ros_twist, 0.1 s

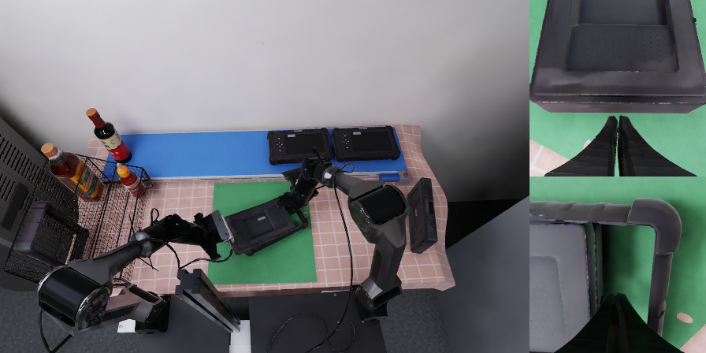R 284 -108 39, -12 25 -96, 41 -87 -27, 0. L 186 111 78, 19 -45 -87, -92 -39 0, 0. Camera -140 -20 965, 51 -1 -86, -5 -100 -2

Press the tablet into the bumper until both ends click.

right_twist: {linear: {x: -0.019, y: 0.040, z: 0.012}, angular: {x: 0.06, y: -0.01, z: 0.03}}
right_gripper: {position: 0.000}
left_twist: {linear: {x: 0.014, y: -0.021, z: 0.015}, angular: {x: -0.11, y: -0.01, z: 0.03}}
left_gripper: {position: 0.000}
